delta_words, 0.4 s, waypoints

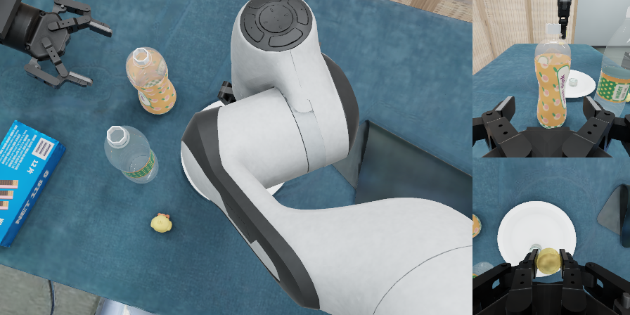R 39 818 246, 1 100 0, 93 -1 -36, 26. L -228 870 372, 92 24 -30, -30 -1 -95, 85. Camera 992, 0 97 23, 100 0 0

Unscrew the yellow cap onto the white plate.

R left 16 down 96 away 11 cw 6 close 26 L left 5 tipnear 1 cw 1 tipleft 1 open 1
